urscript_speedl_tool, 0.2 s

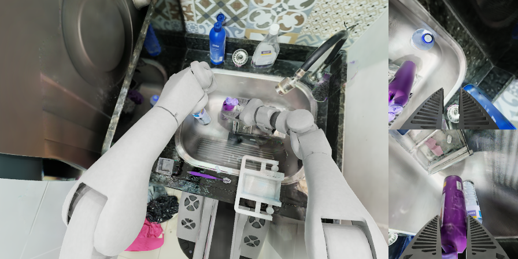R 59 818 319, -58 66 48, -62 2 -79, 62. L -20 722 409, 13 85 51, -44 -41 80, 35. Camera 1027, -11 96 26, 99 11 0

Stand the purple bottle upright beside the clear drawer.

speedl(in_tool([0.044, 0.091, 0.103, -0.33, 0.01, -0.13]), a=5) # right
rq_move(210) # right
speedl(in_tool([0.000, 0.000, 0.000, 0.00, 0.00, 0.00]), a=5) # left
rq_move(179) # left
